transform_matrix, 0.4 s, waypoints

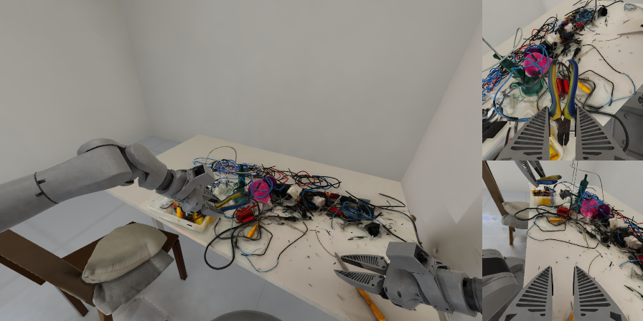R 208 -262 92, 60 50 -62, 73 -66 17, 39. L 392 102 141, 41 -48 -77, -90 -34 -27, 47. Base. Camera -118 24 617, 87 0 -49, 0 -100 0
right matrix: 0.330 0.730 0.598 0.208 0.554 -0.663 0.504 -0.262 0.765 0.165 -0.623 0.092; gripper: 0.039
left matrix: 0.131 -0.901 0.413 0.392 -0.808 -0.339 -0.482 0.102 0.574 -0.271 -0.773 0.141; gripper: 0.047
base: 0.000 0.000 0.000

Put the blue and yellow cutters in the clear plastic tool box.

right matrix: 0.482 0.542 0.688 0.179 0.401 -0.835 0.377 -0.295 0.779 0.095 -0.620 0.087; gripper: 0.040
left matrix: 0.412 -0.698 0.585 0.443 -0.613 -0.688 -0.389 0.206 0.674 -0.199 -0.712 0.146; gripper: 0.003
